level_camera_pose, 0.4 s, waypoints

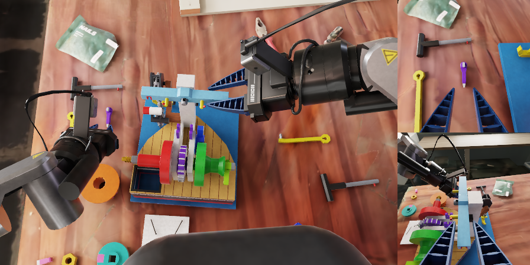R 29 525 279, -86 50 7, 8 0 100, 29. L -237 733 300, 4 70 71, 100 1 -7, 30. Camera 775, 0 93 37, 100 0 0
R507631320414550507508500600029 L441683325504570571600501493030

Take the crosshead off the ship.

R506632320414550507508500600027
